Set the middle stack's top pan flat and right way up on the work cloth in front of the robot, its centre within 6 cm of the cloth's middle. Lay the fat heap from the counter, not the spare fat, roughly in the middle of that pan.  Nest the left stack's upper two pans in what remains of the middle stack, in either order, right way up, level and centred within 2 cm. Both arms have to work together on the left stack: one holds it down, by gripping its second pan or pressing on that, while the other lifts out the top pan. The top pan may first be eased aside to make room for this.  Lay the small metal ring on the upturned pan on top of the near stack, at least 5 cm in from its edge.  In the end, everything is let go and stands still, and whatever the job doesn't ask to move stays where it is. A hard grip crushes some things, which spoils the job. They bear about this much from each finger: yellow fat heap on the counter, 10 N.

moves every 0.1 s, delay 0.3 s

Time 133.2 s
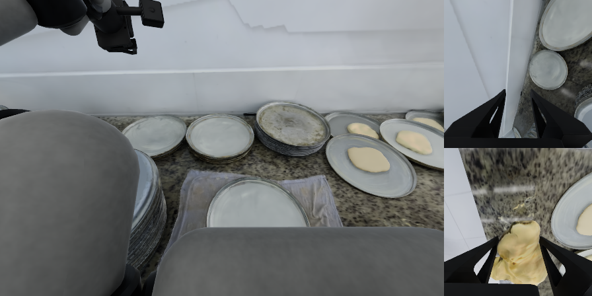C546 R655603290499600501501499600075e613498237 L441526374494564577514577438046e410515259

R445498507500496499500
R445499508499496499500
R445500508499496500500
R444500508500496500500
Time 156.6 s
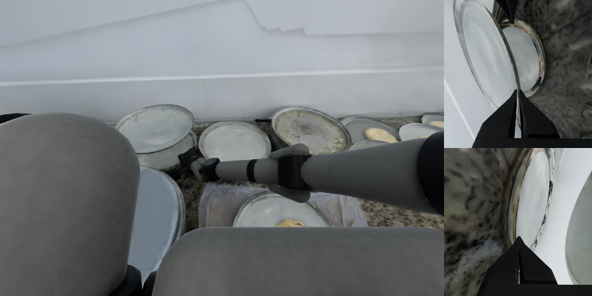C546 R454644373441554560463416539000e538569301 L407615361532575558465566434004e409533265

R503505498
R503505498
R503505498
R504504498
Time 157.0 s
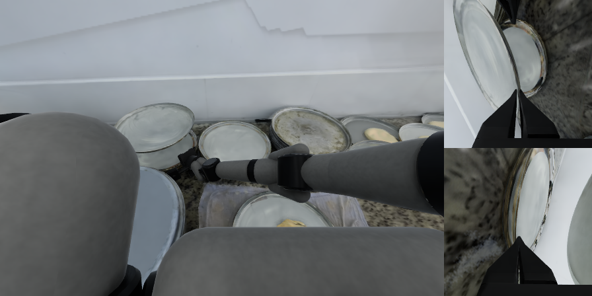C546 R454644373441554560463416539000e539569301 L407614361533574558465567435004e409533265

R504502498
R507497496
R509493495
R516486492 L506500502500502500497
R520479490500501498500 L513501503500504500497
R532476488500501498500 L527503507500509501497
R542475488500502498500 L541505511500513500497
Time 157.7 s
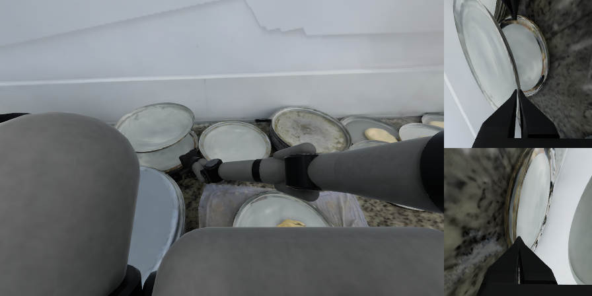C546 R457643369442556559462417541000e547568302 L407614361533574558464567435004e409533265

R557479488499502496500 L557507515500517499497
R566480490498502496500 L562509515500518499497
R572479492498503495500 L562508514500517500497
R573479492497504495500 L561507514500515500497
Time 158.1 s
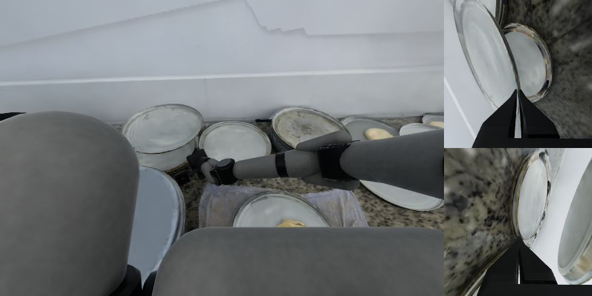C546 R471635361444559558460419544000e564560303 L419616364540575553454567441004e410537268

R571479490497503496500e552463480 L561506512499513500497
R570479491497503496500e548462475 L562505511499511500497
R571481489497503495500 L563505509500509501497
R570479489497503496500 L563507508499507501497
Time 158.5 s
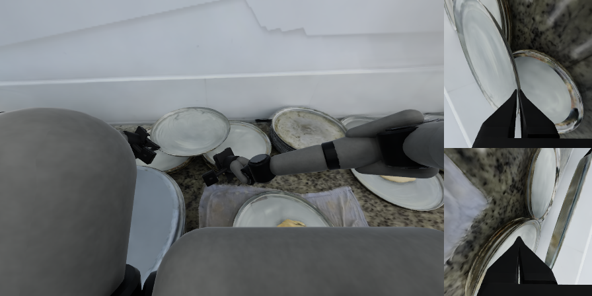C546 R499628356450566556458425550000e585546298 L441620369550575543443566451004e413544274

R569478488497503496500 L560508506498507501497
R569478488497503496500 L558509506498507502497
R569479488497503496500 L547512505498506504497
R568478489497503496500 L537516503497505505497
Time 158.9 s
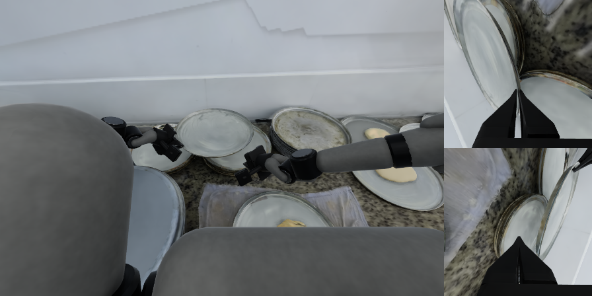C546 R527622350455572554455430556000e600531286 L464622372553576537438565456004e417549280

R562480489497502496500 L521522501495502507497
R556481491498502497500 L509526501494500510497
R539485495500501497500e508487472 L502524500493500512497
R528490498500501497500e506493481 L503520499493501512497
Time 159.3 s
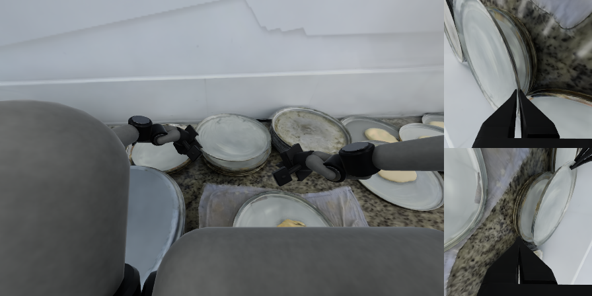C546 R553616343460577550454437562000e608518270 L479627374551581530431559458004e423554286

R511494500 L502518498492501512497
R501497500 L500519496492500512497
R497496502 L500517495493500510497
R497496502 L500513496495500507496
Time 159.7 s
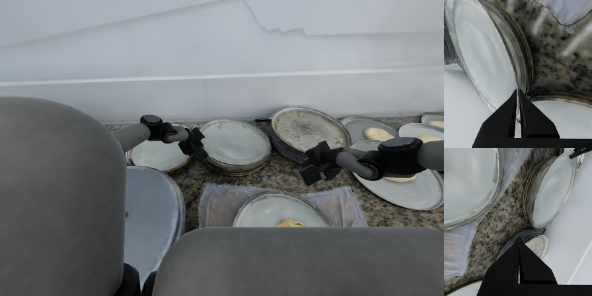C546 R567613340464580549453440564000e611513261 L479633376539589525424546454004e427556290

R497496503 L499512494497500505496
R497496503 L497512493497500504496
R498497502 L497511493497500504496
R498498502 L497510494497500504496
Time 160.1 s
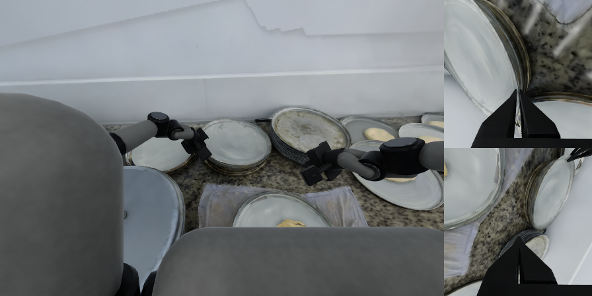C546 R567613340464580549453440564000e611513261 L480635376533592521422539452005e430556293

R499498501 L496510493497500504496
R499498501 L496510493497500503496
L497508495498500502496
L498507496
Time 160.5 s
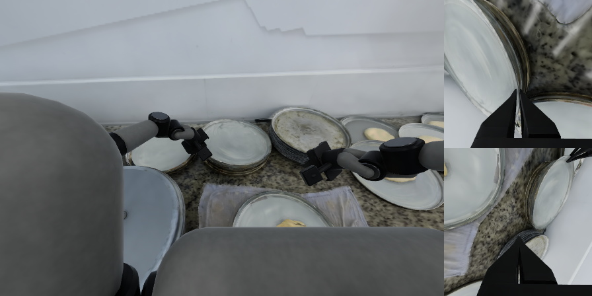C546 R566613340464580549453439564000e611513261 L480635376532593520421538452005e430556293

L498505496
L498503497
L499502498
hold
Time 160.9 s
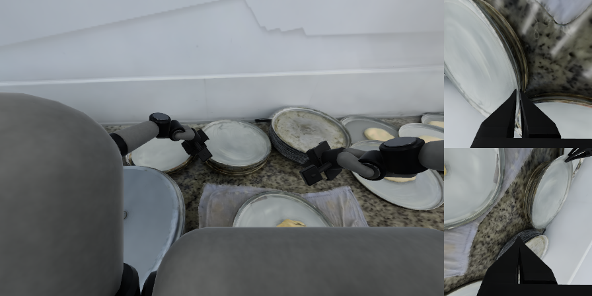C546 R566613341464580549453439564000e611513261 L479636375531593519421536451006e431556293

hold
L500502499500500501514
L500502499
L501503499499501501517
L502501501500501501508
